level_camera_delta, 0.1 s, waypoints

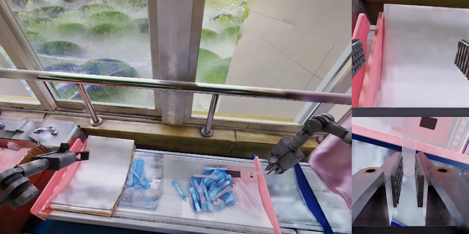R 471 732 406, -5 100 2, -17 -3 98, 12. L -420 647 439, 2 69 72, 100 1 -4, 81. Base. Camera 808, 2 69 72, 100 -3 0

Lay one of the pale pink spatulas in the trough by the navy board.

R512501501499504500498 L500500500500500500500 B500500500
